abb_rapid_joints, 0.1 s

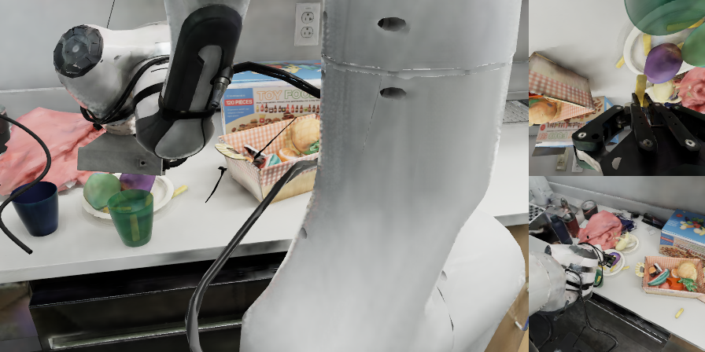R joints 29 5 -3 -132 -78 154 108, 571 239 325, 67 -15 -73, 22 97 1, 12. Camera -262 130 727, 86 -10 -49, -12 -99 0
MoveAbsJ [28.5,5.2,-2.6,-132.2,-77.8,153.7,107.7], vmax, fine, tool0;
g_MoveTo 11.7;

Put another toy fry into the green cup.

MoveAbsJ [30.5,-1.1,-1.7,-139.7,-91.8,154.8,119.2], vmax, fine, tool0;
g_MoveTo 0.4;
